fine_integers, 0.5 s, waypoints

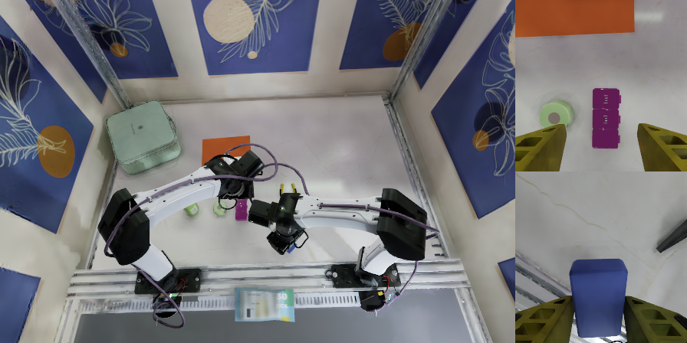R 96 -66 54, -1 -2 -100, 71 -71 1, 36. L 257 83 104, 37 1 -93, 2 -100 0, 54. Camera -161 -7 925, 51 2 -86, -2 -100 -4
9641,-6580,5408,28864,11967,-309,3582,25744,8250,10387,-30773,-363,-5828,5395

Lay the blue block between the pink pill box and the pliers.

19404,-2317,5691,31140,3893,-203,0,24756,18376,13543,-31100,-22,-4579,5364
